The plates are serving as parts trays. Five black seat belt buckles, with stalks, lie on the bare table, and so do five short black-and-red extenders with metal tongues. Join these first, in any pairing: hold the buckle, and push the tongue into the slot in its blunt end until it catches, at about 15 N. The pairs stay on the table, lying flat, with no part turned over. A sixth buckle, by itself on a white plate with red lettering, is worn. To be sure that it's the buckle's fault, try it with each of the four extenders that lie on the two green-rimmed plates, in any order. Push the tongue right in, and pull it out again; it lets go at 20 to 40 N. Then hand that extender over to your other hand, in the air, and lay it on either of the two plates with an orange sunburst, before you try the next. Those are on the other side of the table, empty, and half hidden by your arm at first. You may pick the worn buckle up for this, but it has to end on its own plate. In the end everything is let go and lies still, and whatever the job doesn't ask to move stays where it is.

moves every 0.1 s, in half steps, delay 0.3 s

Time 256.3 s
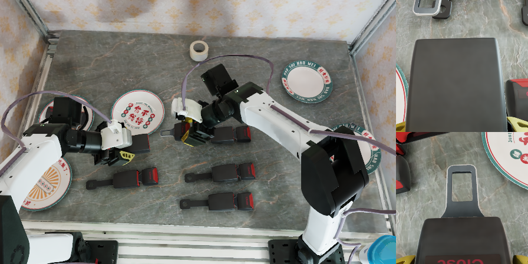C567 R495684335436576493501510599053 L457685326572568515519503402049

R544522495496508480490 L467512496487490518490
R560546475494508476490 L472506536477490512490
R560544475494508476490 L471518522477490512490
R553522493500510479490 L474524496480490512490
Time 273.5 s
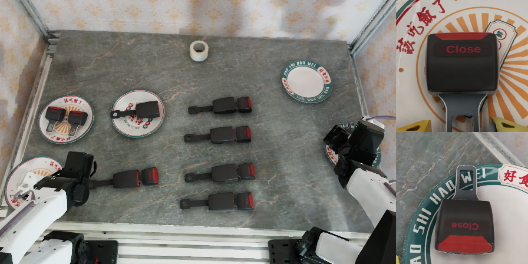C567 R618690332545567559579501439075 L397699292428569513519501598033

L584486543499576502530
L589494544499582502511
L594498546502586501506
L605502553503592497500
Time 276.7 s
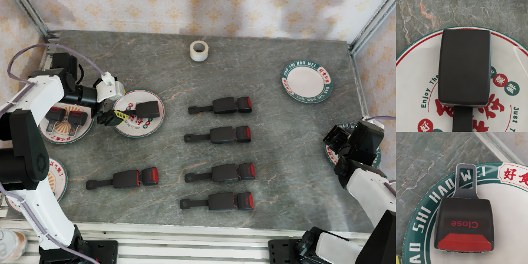C567 R618690332544568559579501439075 L449690362574565517518505402083

L536488494497508476500
L534482497499506476500
L534482497498506477500
L534482497498506477500
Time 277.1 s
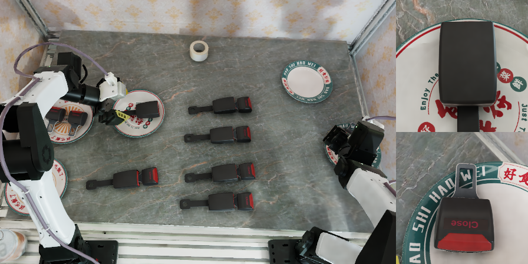C567 R618690332544568559579501439075 L449693362575566512514503401083

L531484498500506479500
L524486499500504482500
L516486500499502486500
L510488501501502490500
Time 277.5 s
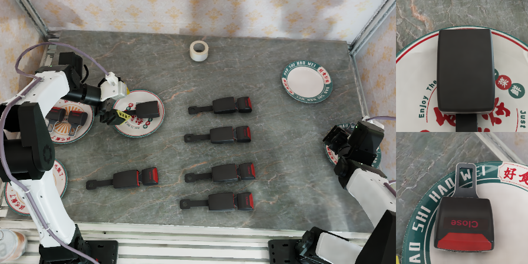C567 R618690332544568559579501439075 L451693362577563511513502401083

L504492501500500494500
L501496498
hold
hold
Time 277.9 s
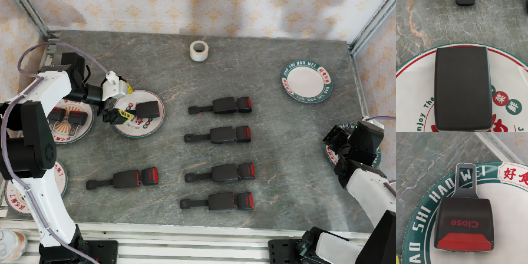C567 R618690332544568559579501439075 L453691362581558510512501401083

hold
R509492511508504497494 L500506506502498501500
R519484521518508491494 L502512510504498501500
R516496521516508490500 L505518507
R513510519512508492500 L507526501502498501500
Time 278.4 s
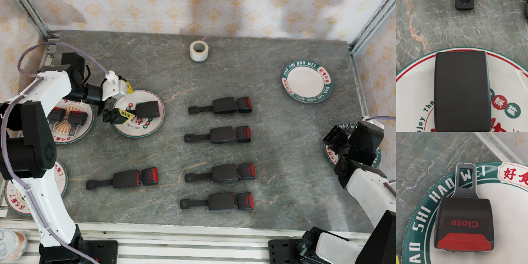C567 R618690332544568559579501439074 L454691362581557510511501401083

R510506525512504492500 L506528508502496501500
R510494532516500490500 L503528515504492501500
R517504536513502490500 L511540515503494503500
R523526535509502492500 L522554505499494502500
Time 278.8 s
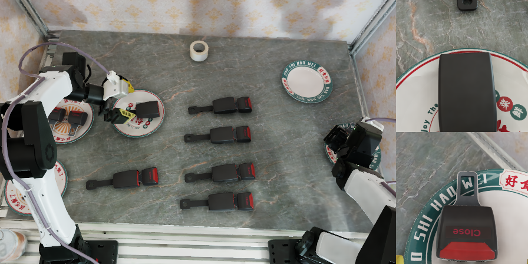C567 R618691333546564561579502438069 L454691363581557511511503401083

R524548528501504496500 L528560498
R525548524498504496500 L528562492493498502500
R523536517500504497500 L518552494
R521526513500504497500 L511542496496498502500
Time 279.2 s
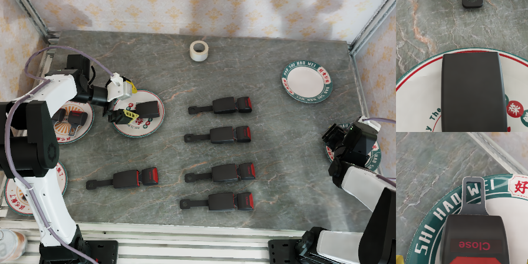C567 R619695336547562563579503439069 L457695363581557512512504401083

R521510513501504496500 L504532495
R516508509 L500524497
R513508506 L498520499
R513508506 L500518497
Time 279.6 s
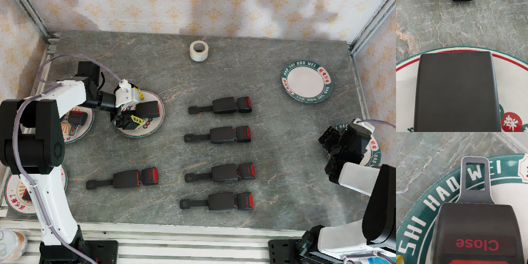C567 R620701337546564561578502438069 L461701362582557509511501401083

R513508506 L498518496
R513508506 L498518496
R512506505 L497514497
R507506501 L499510502
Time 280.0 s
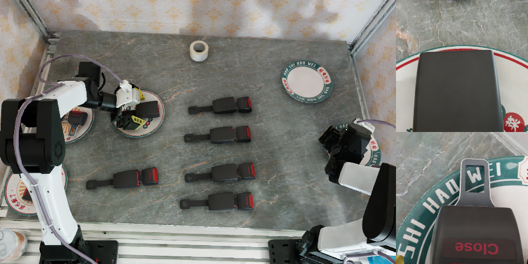C567 R620701338547564561578502438069 L461702362582557510511502401083

R505506497 L499506502
R503506497 L497506500
R501506496 L497504500
R500506497 L497504500
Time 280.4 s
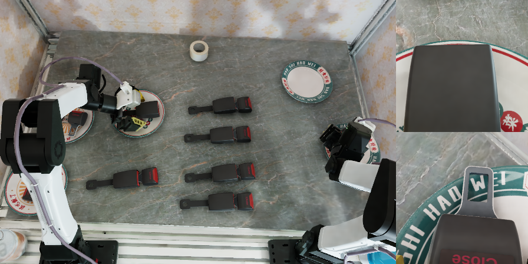C567 R622702339548563561578502437069 L461703362582557510512500401083

R498506496
R498506496
R498506496
R498506496
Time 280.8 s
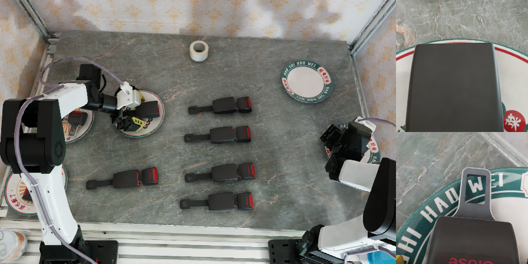C567 R622702339548563561578502437069 L461704362582557510512501401083

R498506496
R498506496
R498506496499500502460 L500498500500500500460
R498506496499500502460 L500498500500500500460
R498502499500500500460 L500498500500500500460
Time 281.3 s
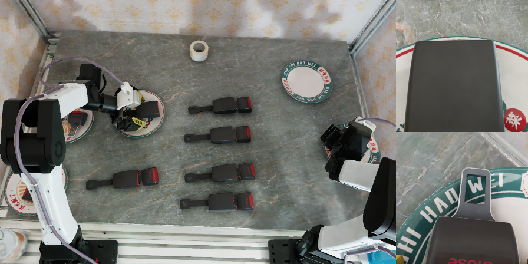C567 R622702339548563561578501437069 L461704362581557510512501401083

R497502497502500501460 L501498498500500500460
R497502497502500501460 L501498498500500500460
L501498498500500500460
R487488491490494505490 L501468493
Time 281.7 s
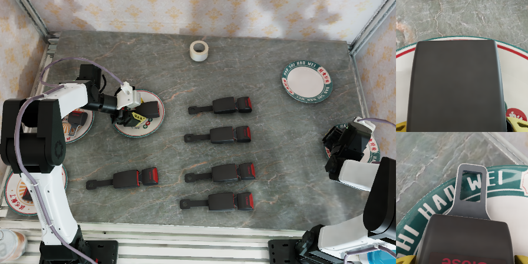C567 R622702339549563560578500437053 L461704362581558510512501401049

R475474484481486510490 L500436487503504500490
R452434485486470507490 L495414459506504500490
R434398491500456503490 L490390434510504498490
R405398488510440501490 L488378390510502495490
R382418475513428500490 L488374366509498489490
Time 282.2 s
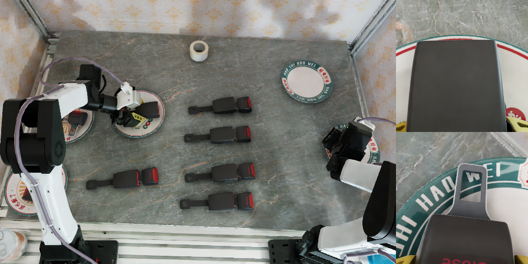C567 R621702336546568557579498439053 L460704361581559509512499401049

R363454457507422501490 L494380371510494488490
R353478448503418503490 L501388388510490488490
R356470459510418501490 L523390436522496487490
R362456471517418499490 L543390468527502486490
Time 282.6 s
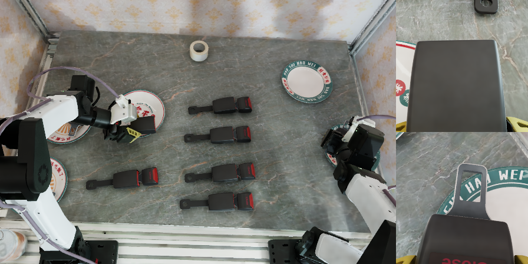C567 R610689331531567567591499459053 L459695341579561506512495401049

R362442490521418497490 L543428489520504486490
R360432501524418497490 L540466490509506487490
R356440506520416498490 L524480497505502488490
R357442507520418498490 L515472505508502488490
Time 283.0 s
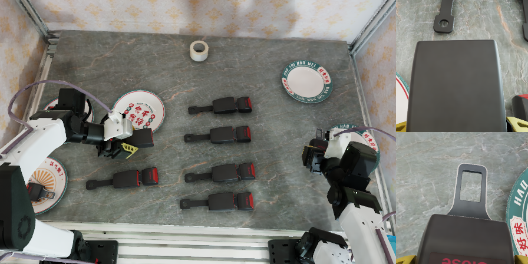C567 R590687324504567574600499495053 L461684328579561511514499401049

R358432510523416501490 L512466513513502488490
R356424514526416501490 L511464515513502488490
R356422511526416504490 L511464515513502488490
R353424506526416504490 L511464512513502488490
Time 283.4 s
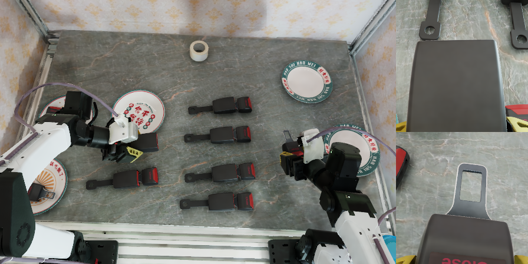C567 R570686322476567570594499534053 L464685326579561508513496401049

R354428502523414507490 L511466512513502488490
R354432499520414507490 L511468509510502488490
R355438500516412509490 L509470505509502489490
R355440500515412510490 L506474502506502492490
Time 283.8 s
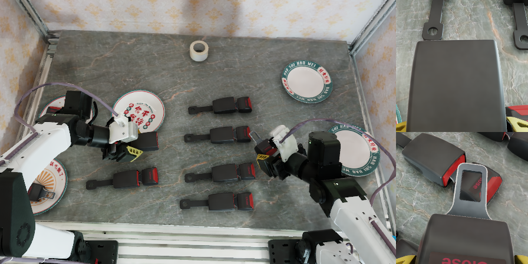C567 R550683321451567555573498568053 L464685327579560509513498401049

R359442508511414512490 L503480503505500497490
R362444511508414512490 L500486503
R364440524510422513490 L499494504
R366438528511426515490
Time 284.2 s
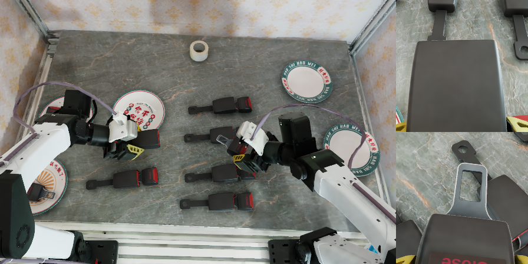C567 R530682322434569529540499592053 L465682327582557510512500401048

R374438537514442517490
R380442542516454519490
R414470511507468516490
R440494481498476512490
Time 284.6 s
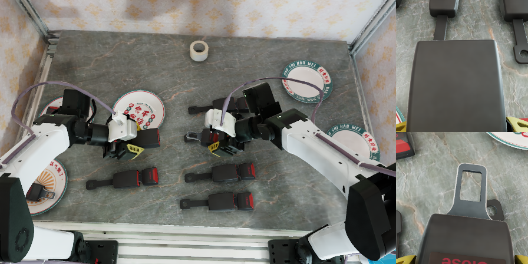C567 R510679330428569505505498600053 L465681327582556511512501401048

R463494469495482512490
R471482475497486513490
R477474483500488513490
R479472485500490513490
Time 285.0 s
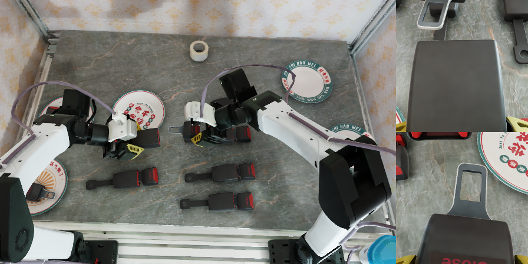C567 R499680334427569497492496600053 L465681327582556511512501401048

R479472485500490513490
R479472485500490513490
R482472487500492513490
R484476491501494511490
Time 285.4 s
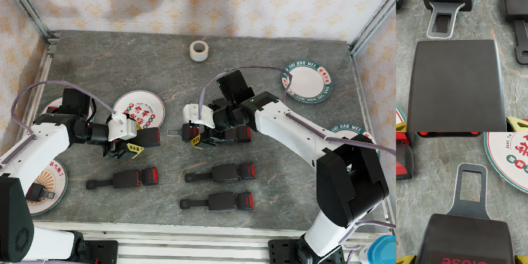C567 R498681333427569496491497600053 L465681328582556511512501401048

R490480497502496507490
R493484502503498505490
R496484505
R498486506
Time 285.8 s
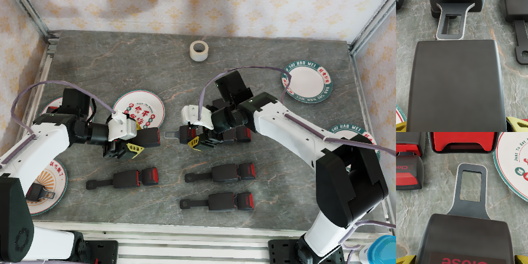C567 R497680331425566492488498599053 L465681328582556511512501401048

R499488507
R499490507
R500492506
R499492504
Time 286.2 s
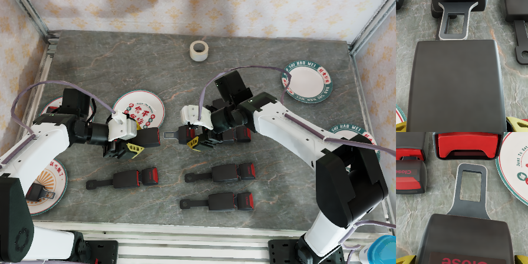C567 R496679330424565491487498599053 L465681328582556511512501401048

R500494503
R499494504
R500494503
R500494503
R500494503
R500494503
R500496503
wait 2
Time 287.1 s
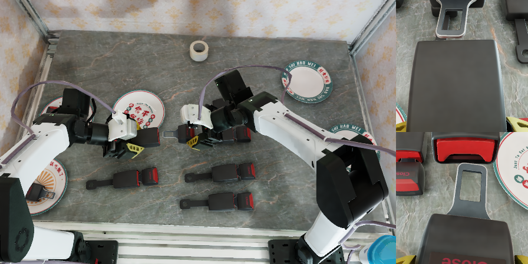C567 R496678331424564492487497599053 L465681328582556511513501401048

hold
R497504503502502501490
R493506502503504503490
R491512495500502500490
R492522485
R494528479491502495490
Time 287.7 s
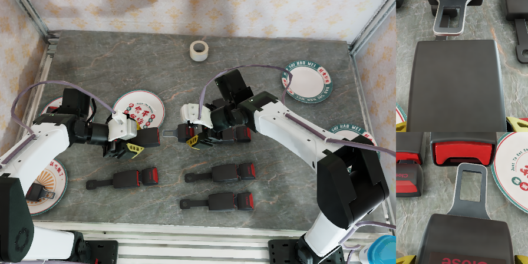C567 R495677331423564493487495599053 L465681328582556511513501401048

R497532479491502495490
R503532481490502494490
R506532484491502492490
R506532484491502492490
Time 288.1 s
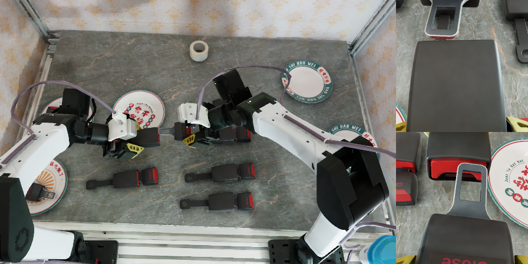C567 R493676332422562494486492599053 L465681328582556511513501401048

R506532484491502492490
R506532484491502492490
R506532484490502494490
R507530485491502492490
R506526487491502492490
R506520490494502495490 L504498498
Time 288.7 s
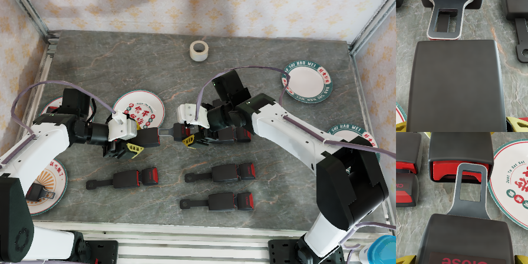C567 R493676331422562494486492599053 L465681328582557511513502401048

R505512497494502498490 L504496498
R505508497 L504498498
L504496498
L503498500
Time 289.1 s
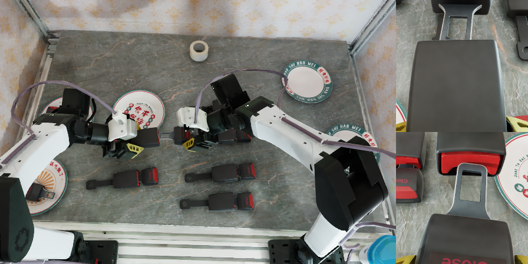C567 R493679329423563493486495599053 L465681328581557511513501401048

R498496514503490500490 L501498498
R492492528509480502490 L501498498
R491496523507482501490
R495506512503486503490
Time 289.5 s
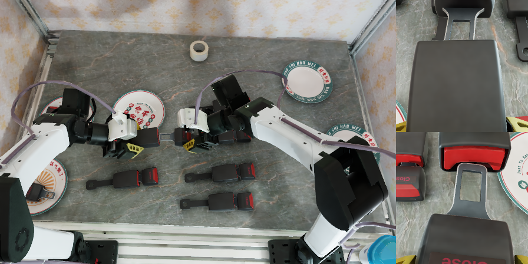C567 R493680329423564492487496599053 L465681328581557511513501401048

R498508499500490503490
R495506496499492504490
R496506499499492504490
R494506500499494504490
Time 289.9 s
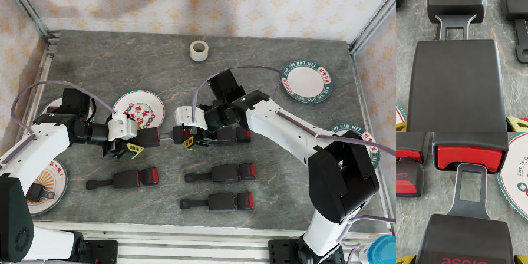C567 R492680331425566489481494598053 L465681328582556511513501401048

R494504500499494504490
R494504500499494504490
R494504500499494504490
R496504502499494504490
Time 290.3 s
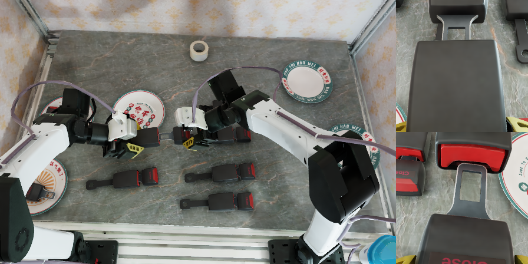C567 R493680330425566489480494598053 L465681328582556511513501401048

R496504502499494504490
R496500502
R496500502
hold
hold
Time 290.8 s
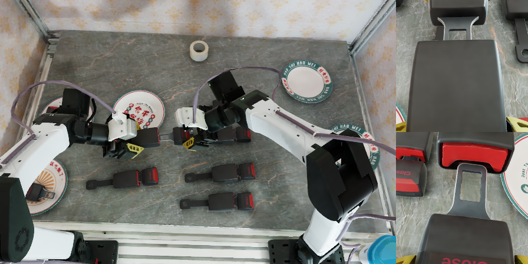C567 R492680330425565487478494597053 L465681328582557511513501401048

hold
hold
R497496503501504498490
R492492506503506497490
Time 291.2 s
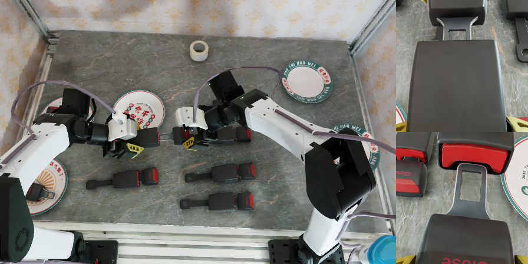C567 R492681331424564486477494597053 L465681328582557511513501401048

R486492501504504498490
R479494497504502498490
R457484489505496504490 L510492498502504494490
R439472485507492511490 L520484496503508490490
R429462482504488517490 L528478492512512486490
R421454475499486523490 L535472490521514484490
R415444467511482530490 L540466490505516478490
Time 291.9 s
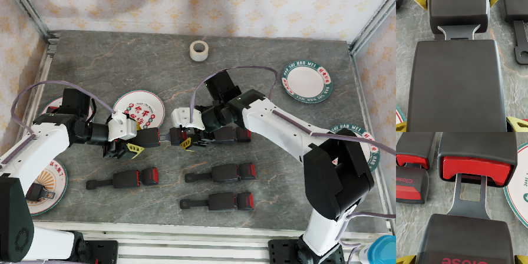C567 R489680330425564486476494597053 L465680327583555511512501401048

R409434459524480536490 L546460489488518471490
R403426457514476539490 L554450483506522471490
R398418453502472541490 L559444477532526469490
R396406446512468547490 L562436477520524464490
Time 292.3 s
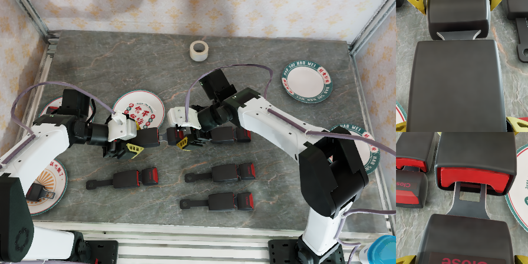C567 R488680330425565485476495597053 L465681328582556511513501401048

R403408441525468548490 L557438483499522465490
R411416448521470547490 L554440486502522467490
R412418449516470546490 L554440483510522469490
R433438464512480532490 L539452488514516478490
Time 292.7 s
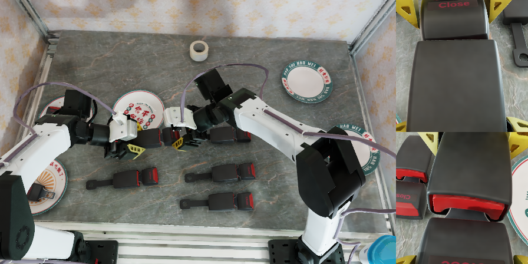C567 R485679329425564484475495597053 L466681327584554510511501401049

R456460481510490519490 L524468494512508486490
R469474490509496511490 L513478498511504493490
R484488497507502504490 L503488500508500499490
R483488496507500504490 L504488498508502499490
R481488494507500504490 L504486498508502499490
R481488494507500504490 L504486498508502499490
R481486494507500504490 L504486498508502499490
R481486494507500504490 L504486498508502499490
R481486494507500504490 L504486498508502499490
R483486496507500504490 L504486498508502499490
R485486495506498505490 L507486498508502497490
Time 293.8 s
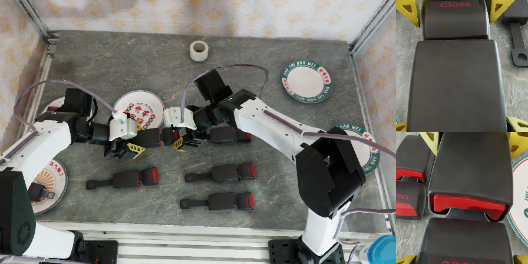C567 R485680329424563485476495597053 L466682327583555508511498401049

R488486495506498505490 L508486497505504494490
R490488494505498504490 L511488496504504493490
R490488494505498504490 L511488496504504493490
R490488494505498504490 L511488496504504493490
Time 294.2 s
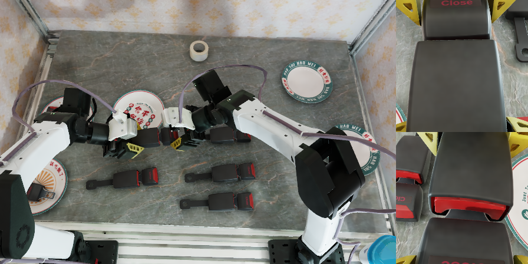C567 R484680330424564486477494597053 L465682328582557510512500401049

R491488495505498504490 L511488496504504493490
R491488495506498505490 L511488496504504493490
R491488495506498505490 L511486496504504493490
R491488495506498505490 L511486496504504493490
R491488495505498504490 L512488495504504493490
R491488495505498504490 L512486495504504493490
R520508507499506492490 L487504500499496504490
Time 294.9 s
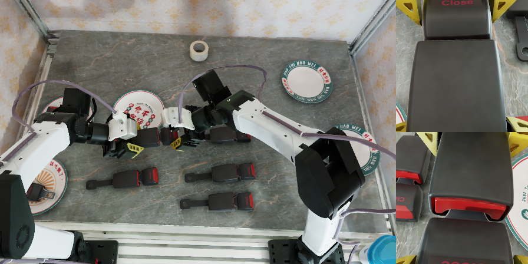C567 R484680330424564486477494597053 L465682328582557510513500401049

R553528521494516479490 L462520504496490517490
R574538527480524468490 L444530507514482530490
R597548531464528459490 L430540508533476541490
R615558532489532454490 L422546502480478538490
R638580536517536446490 L411556503417478539490
R642584537488540443490 L413568510461476546490
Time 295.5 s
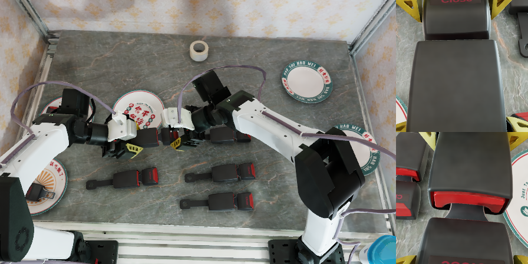C567 R484680330425565486478495597053 L464681328581558514513506401049

R637572533453538441490 L408566506531470553490
R638578520469534444490 L404562486497472550490
R645586527505534444490 L404562492427476543490
R651588539490540441490 L412570514461474543490
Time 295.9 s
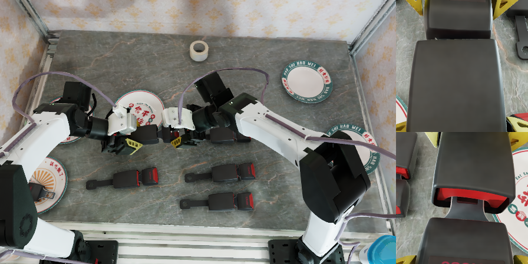C567 R484679331425566491480490597053 L464681329581558510512500401049

R643576535453538441490 L410570510528470550490
R614562518472526455490 L425548486500478540490
R575548501513512469490 L458520491438490518490
R555532484494508476490 L468518525480490517490
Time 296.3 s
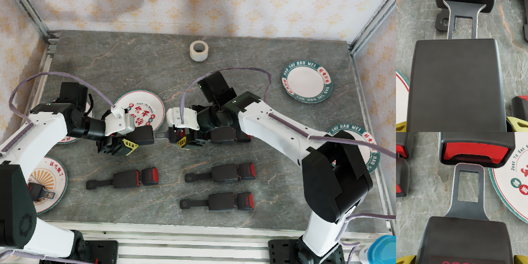C567 R492683333432573495487495599053 L458685329574566512518498402049

R536504494466510487490 L470532511539490528490
R524484518481508494490 L472534468520490523490
R530502508498506493490 L471518491484490515490
R544526488496506489490 L474510530475492510490
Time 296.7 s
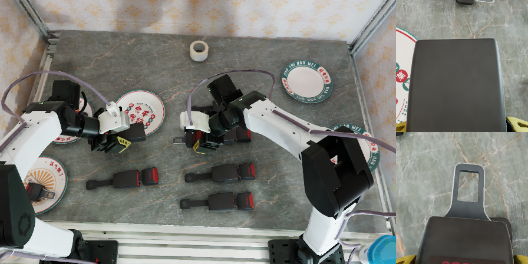C567 R501691333443582493493503600053 L453686331568571516522501402049

R543522489495506488490 L474522518475492510490
R536500507501506493490 L478528492477492512490
R532494512502506494490 L477530483478492510490
R533494510502506494490 L478528489480492512490
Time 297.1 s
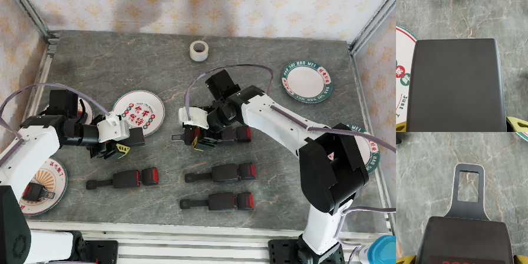C567 R500690334443582491493506600053 L453685330567572520522507403049

R533494510501506493490 L478528492482492511490
R530494505500504494490 L478526495485492511490
R526498501498504496490 L479520500489492509490
R518502497 L485510503494494508490
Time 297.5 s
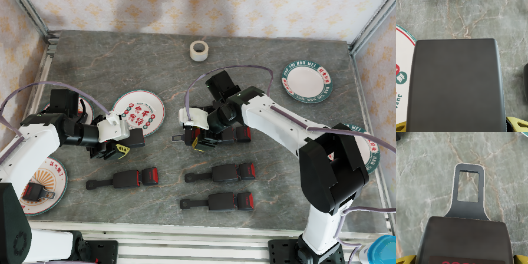C567 R500691334443582492494505600053 L453686329566573517522503403049

R511506491 L492504503496496505490
R505506491
R502504494
R501502496
